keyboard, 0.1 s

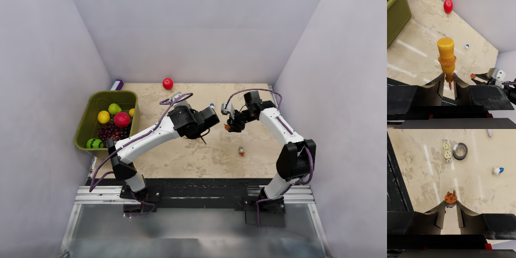R 197 794 489, -63 76 15, 21 -2 98, 32. L -11 649 432, -17 60 78, 83 -34 44, 18. Camera 953, 1 86 52, 100 -1 0

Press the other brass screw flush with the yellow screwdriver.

R> d3 f6 w1 k1 l3 x32 L> a2 f11 s3 k2 q1 l1 x18
